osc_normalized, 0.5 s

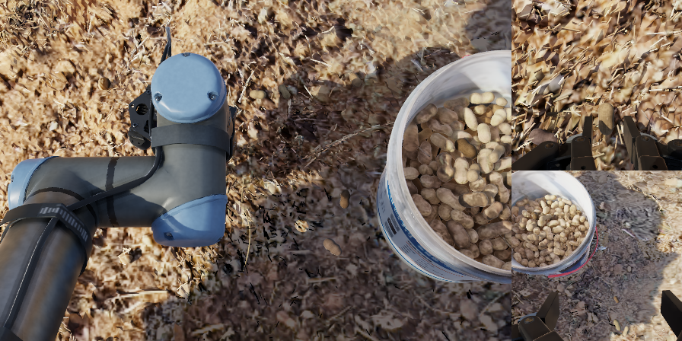R 378 -338 453, 47 -1 -88, 1 -100 2, 88. L 622 157 28, 0 1 -100, 95 -32 0, 29. Camera 369 57 953, 26 4 -97, 1 -100 -4

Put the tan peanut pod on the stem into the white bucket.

[0.000, 0.000, 0.000, 0.000, 0.000, 0.000, -1.00, 0.002, 0.000, -0.080, 0.000, 0.000, 0.000, 0.34]
